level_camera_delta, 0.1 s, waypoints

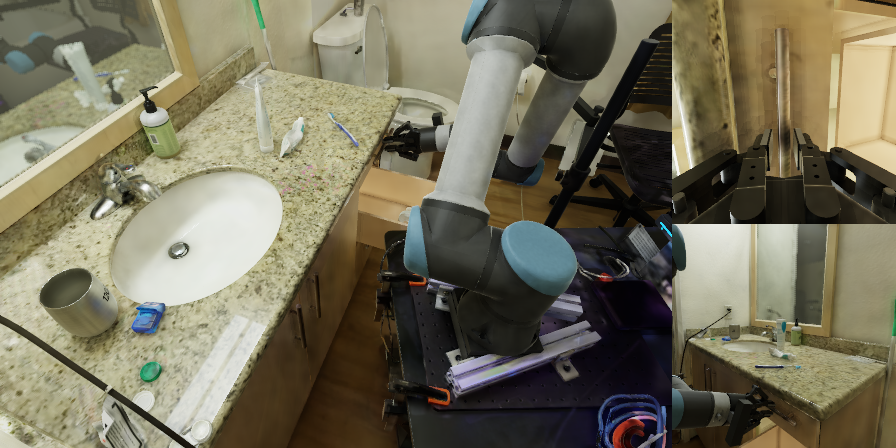R 169 694 975, -86 37 35, 34 93 -15, 20. Camera 618, 0 74 67, 100 0 0

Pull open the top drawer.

R492508503499499499499
